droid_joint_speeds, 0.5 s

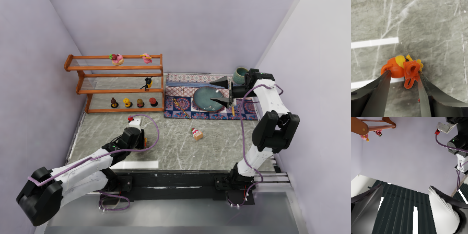R joints -8 104 93 -76 -70 75, 352 -187 298, 15 93 -34, -95 4 -31, 76. L joints -38 57 19 -7 -20 -23, 223 185 56, 74 -15 -66, -14 -99 6, 45. Camera -122 8 859, 52 -2 -86, -2 -100 2

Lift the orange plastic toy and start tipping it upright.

[0.00, 0.00, 0.00, 0.00, 0.00, 0.00, 0.15, 0.00, 0.00, 0.00, 0.01, 0.00, -0.01, 0.49]
